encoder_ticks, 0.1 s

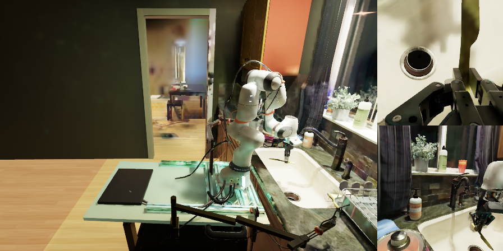R joints 33 -1 -7 -161 3 168 49, 361 181 6, 9 7 -99, 44 89 10, 17. Camera -285 -1168 781, -4 93 -36, 100 5 0
2425,2041,1973,214,2086,3960,2603,17

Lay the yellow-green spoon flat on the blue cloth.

2441,1855,2027,203,2039,3800,2710,0
